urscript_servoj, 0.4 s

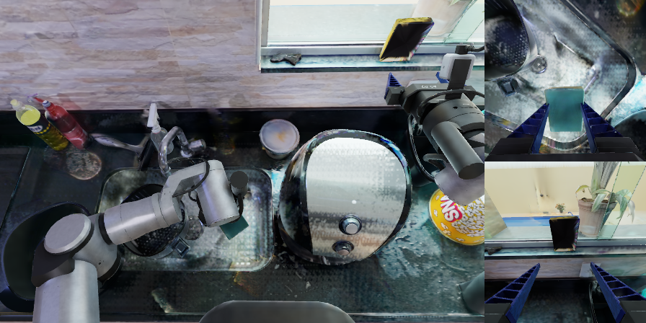R joints -58 -90 42 -105 -38 36 -26, 611 -369 503, 97 0 -26, 0 -100 0, 102. L joints -69 38 -59 -97 60 91 -17, 402 70 189, 20 4 -98, 58 -81 9, 60. Camera 139 -2 1027, 45 2 -89, 0 -100 -3
servoj([-1.0100, -1.5760, 0.7291, -1.8283, -0.6588, 0.6345, -0.4558]) # right
rq_move(2) # right
servoj([-1.2126, 0.6636, -1.0292, -1.6946, 1.0441, 1.5936, -0.2979]) # left
rq_move(108) # left

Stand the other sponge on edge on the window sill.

servoj([-0.8912, -1.6634, 0.6747, -1.8844, -0.6183, 0.4112, -0.3762]) # right
rq_move(0) # right
servoj([-1.3306, 0.7456, -0.7936, -1.7494, 1.2913, 1.6653, -0.2898]) # left
rq_move(210) # left
